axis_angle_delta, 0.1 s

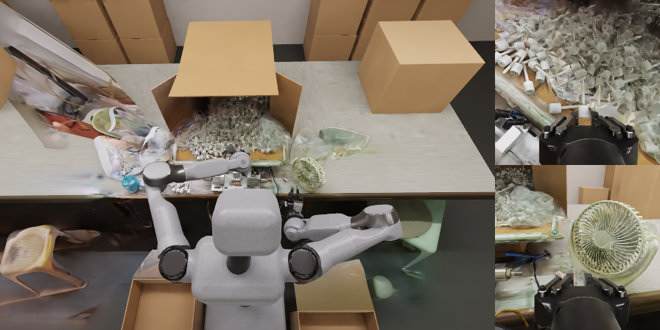R 455 -273 97, 90 -14 -42, -15 -99 0, 16. L 639 42 152, 67 12 -73, 50 -80 33, 18. Camera -165 -46 1307, 54 2 -84, 1 -100 -2

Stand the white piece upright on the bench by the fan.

right position: 1.4 3.2 5.7; rotation: 0.69 0.47 0.54 7.3; gripper: 1.7
left position: -0.5 -0.1 0.9; rotation: 0.16 -0.47 -0.87 10.9; gripper: 1.3
